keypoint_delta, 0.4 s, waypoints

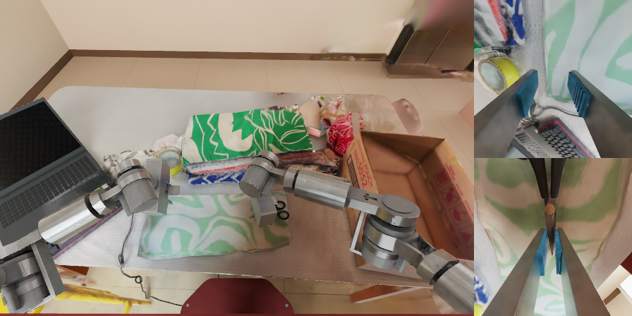R 67 710 308, -1 100 0, 20 0 -98, 9. L -227 669 358, -1 95 31, 2 31 -95, 38. Base. Head 0 53. Camera 755, 0 79 61, 100 0 0

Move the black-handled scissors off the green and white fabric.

R516497503501500492498500509 L500500500500499504500502496 B500500500 E500500
